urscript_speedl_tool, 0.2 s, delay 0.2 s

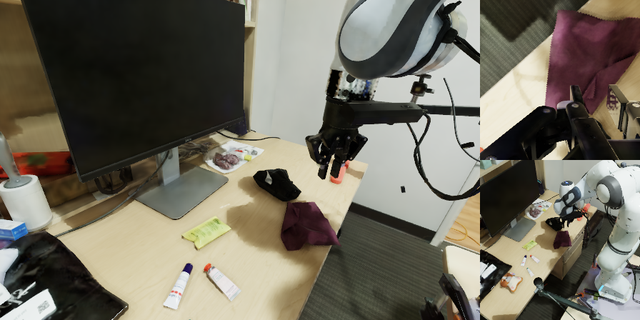R 213 257 459, 1 100 -1, -97 0 -24, 27. Camera 421, 2 46 89, 100 -5 0

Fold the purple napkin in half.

speedl(in_tool([-0.017, -0.011, 0.026, 0.01, -0.02, 0.09]), a=5)
rq_move(173)
